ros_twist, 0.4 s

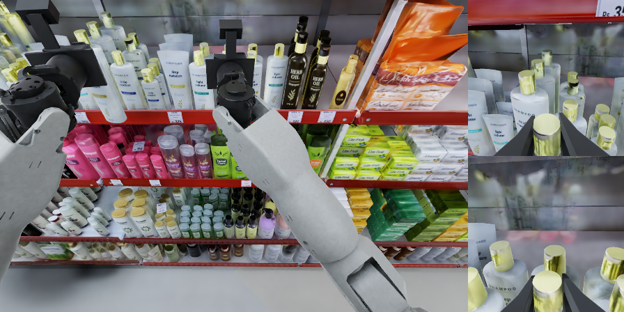R 712 94 799, 99 12 -1, 12 -99 -4, 23. L 619 378 853, 98 20 -2, 20 -98 -1, 21. Base. Camera 157 62 1042, 68 2 -73, 2 -100 -1

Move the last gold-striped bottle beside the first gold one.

right_twist: {linear: {x: -0.003, y: -0.002, z: 0.011}, angular: {x: 0.01, y: -0.02, z: 0.00}}
right_gripper: {position: 0.036}
left_twist: {linear: {x: 0.000, y: 0.000, z: 0.000}, angular: {x: 0.00, y: 0.00, z: 0.00}}
left_gripper: {position: 0.010}
cmd_vel: {linear: {x: 0.000, y: 0.000}, angular: {z: 0.000}}
